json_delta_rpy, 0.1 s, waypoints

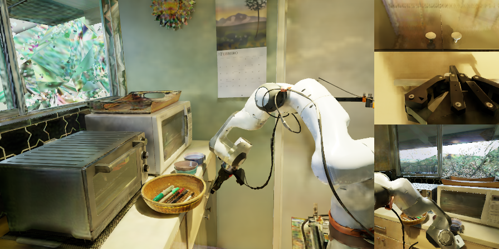R 539 -436 80, 52 6 -85, -11 99 0, 0. Camera 190 756 741, 36 -90 -22, -93 -36 -5

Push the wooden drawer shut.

{"arm": {"position": {"x": 14.9, "y": -4.5, "z": -4.0}, "rotation": {"roll": 0.1, "pitch": -0.5, "yaw": 0.4}}}
